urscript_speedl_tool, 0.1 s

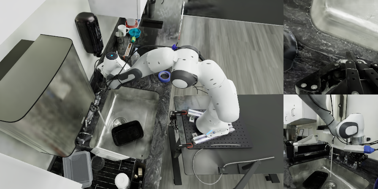R -254 1002 736, -24 97 5, 14 9 -99, 0. Camera 1081, 0 83 56, 100 0 0

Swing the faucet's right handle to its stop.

speedl(in_tool([0.003, 0.002, 0.000, 0.00, 0.00, 0.00]), a=5)
rq_move(254)
